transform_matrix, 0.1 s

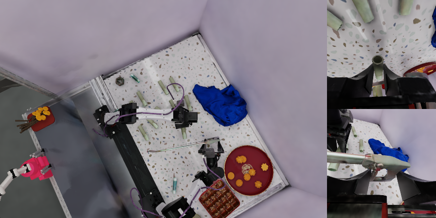R 462 -139 167, 52 85 -10, 81 -45 38, 71. L 379 18 86, 13 -6 -99, 91 -38 15, 25. Camera 219 -13 1434, 9 13 -99, 84 -54 0
right matrix: -0.278 0.807 0.521 0.462 0.274 -0.453 0.848 -0.139 0.921 0.379 -0.095 0.167; gripper: 0.071
left matrix: 0.385 0.913 0.133 0.379 0.923 -0.380 -0.061 0.018 -0.006 0.146 -0.989 0.086; gripper: 0.025

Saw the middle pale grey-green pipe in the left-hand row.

right gripper: 0.030
left matrix: 0.345 0.929 0.133 0.374 0.939 -0.341 -0.055 0.062 -0.005 0.144 -0.990 0.089; gripper: 0.000
